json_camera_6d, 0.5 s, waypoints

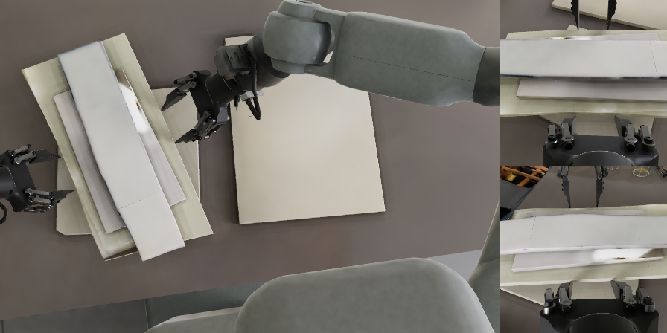R -129 -70 1212, -63 37 68, -38 -91 15, 61. L -307 13 1195, 48 -8 87, 42 90 -15, 61. Camera 1250, 0 -16 -99
{"right": {"position": [-0.129, -0.070, 1.212], "rotation": [-0.672, 0.165, -0.722, -0.382, -0.913, 0.147], "gripper": 0.061}, "left": {"position": [-0.307, 0.013, 1.195], "rotation": [0.770, -0.436, -0.466, 0.419, 0.896, -0.145], "gripper": 0.061}}

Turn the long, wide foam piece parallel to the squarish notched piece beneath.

{"right": {"position": [-0.123, -0.022, 1.223], "rotation": [-0.709, -0.083, -0.701, -0.037, -0.987, 0.155], "gripper": 0.060}, "left": {"position": [-0.305, -0.014, 1.220], "rotation": [0.867, -0.124, -0.483, 0.054, 0.986, -0.156], "gripper": 0.061}}
